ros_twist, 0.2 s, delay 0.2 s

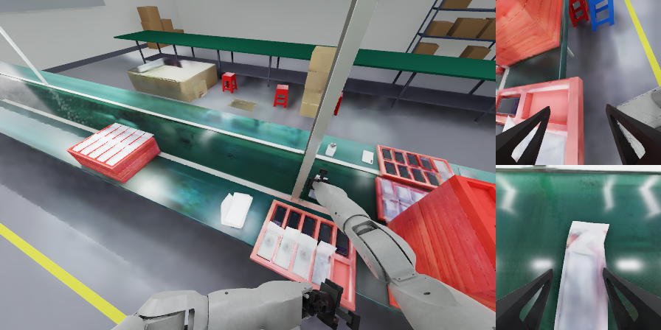R 794 -381 28, 60 -27 -75, -40 -92 0, 79. L 212 -289 51, -1 -74 -67, -83 38 -40, 88. Base. Camera 157 59 884, 69 0 -72, 0 -100 0

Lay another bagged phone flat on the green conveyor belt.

right_twist: {linear: {x: -0.082, y: -0.028, z: 0.027}, angular: {x: -0.05, y: 0.03, z: -0.03}}
right_gripper: {position: 0.080}
left_twist: {linear: {x: 0.000, y: 0.000, z: 0.000}, angular: {x: 0.00, y: 0.00, z: 0.00}}
left_gripper: {position: 0.089}
cmd_vel: {linear: {x: 0.000, y: 0.000}, angular: {z: 0.00}}
